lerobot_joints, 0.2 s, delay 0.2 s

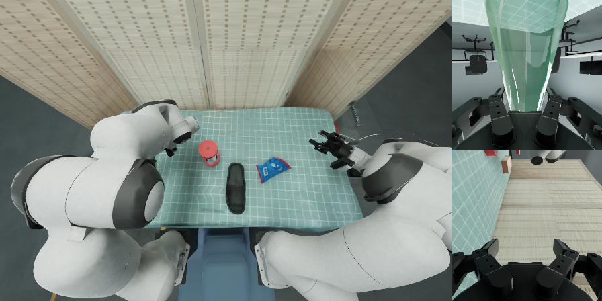R joints -38 32 -13 -118 81 77 74, 503 -454 202, 57 82 0, 0 0 100, 85. L joints -18 22 10 -125 50 79 -14, 381 406 214, -50 85 -15, -86 -50 4, 54. Camera 150 -21 876, 38 1 -92, 1 -100 -1
{"right_j1.pos": -38.4, "right_j2.pos": 31.9, "right_j3.pos": -13.0, "right_j4.pos": -117.7, "right_j5.pos": 80.8, "right_j6.pos": 77.0, "right_j7.pos": 74.4, "right_grip.pos": 100, "left_j1.pos": -18.1, "left_j2.pos": 21.7, "left_j3.pos": 10.0, "left_j4.pos": -125.1, "left_j5.pos": 50.1, "left_j6.pos": 79.4, "left_j7.pos": -14.3, "left_grip.pos": 64}

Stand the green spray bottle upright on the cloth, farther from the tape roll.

{"right_j1.pos": -37.4, "right_j2.pos": 33.3, "right_j3.pos": -13.6, "right_j4.pos": -116.3, "right_j5.pos": 81.7, "right_j6.pos": 76.7, "right_j7.pos": 74.6, "right_grip.pos": 100, "left_j1.pos": -17.8, "left_j2.pos": 29.2, "left_j3.pos": 10.7, "left_j4.pos": -121.7, "left_j5.pos": 45.9, "left_j6.pos": 78.0, "left_j7.pos": -20.1, "left_grip.pos": 16}
